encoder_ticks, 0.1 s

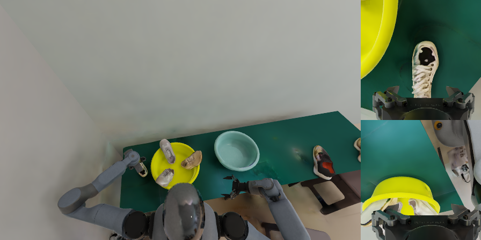R joints -147 33 111 130 -133 13 69, 225 -249 259, 20 72 -66, -95 31 4, 102. L joints 152 14 -109 -114 26 -10 71, 432 372 124, 26 13 -96, -59 80 -5, 96. Camera -41 -4 1304, 62 2 -78, 1 -100 -3
376,2424,3308,3525,530,2201,2839,102,3777,2202,805,752,2346,1939,2857,96

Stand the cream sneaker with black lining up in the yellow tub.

376,2424,3308,3525,530,2201,2839,103,3743,2216,861,749,2372,1938,2845,95
